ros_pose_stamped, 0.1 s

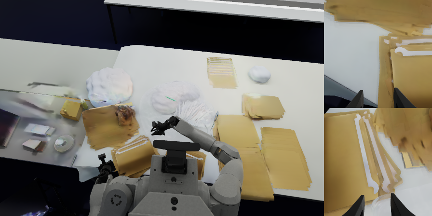R 516 144 146, -18 77 -61, 97 23 0, 28. L 262 432 132, 66 22 -72, 41 -91 10, 32. Camera -131 45 1433, 57 3 -82, 7 -100 2
right_pose: {position: {x: 0.5164, y: 0.1435, z: 0.1455}, orientation: {x: -0.555, y: -0.705, z: -0.274, w: 0.346}}
right_gripper: {position: 0.0285}
left_pose: {position: {x: 0.2621, y: 0.4319, z: 0.1319}, orientation: {x: -0.902, y: -0.213, z: -0.374, w: 0.031}}
left_gripper: {position: 0.0321}

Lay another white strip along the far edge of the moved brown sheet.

finished: true
